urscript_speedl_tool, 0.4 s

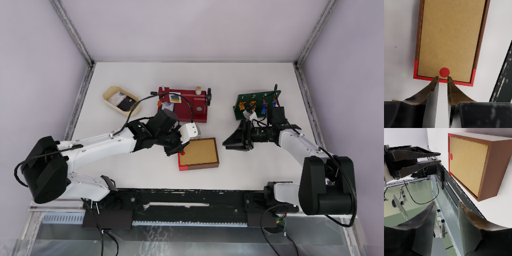R 129 737 336, -91 38 17, 39 92 3, 30. L -52 771 334, 62 77 15, 23 1 -97, 10. Camera 874, -1 88 48, 100 1 0

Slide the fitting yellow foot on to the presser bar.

speedl(in_tool([0.001, -0.001, -0.002, 0.01, 0.00, 0.00]), a=5) # right
rq_move(161) # right
speedl(in_tool([-0.034, -0.073, -0.074, -0.08, 0.28, 0.07]), a=5) # left
rq_move(194) # left
